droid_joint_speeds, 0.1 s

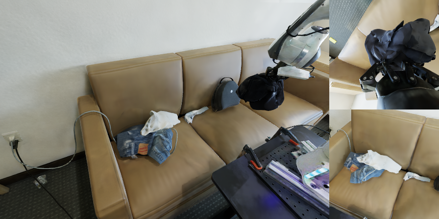R joints -35 27 -1 -133 28 182 -22, 456 -385 375, 28 -22 -93, 67 74 2, 48. Camera 43 607 835, 64 -38 -67, -46 -89 6

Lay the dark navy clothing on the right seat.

[-0.04, 0.21, -0.15, 0.29, 0.07, -0.03, 0.11, 0.90]
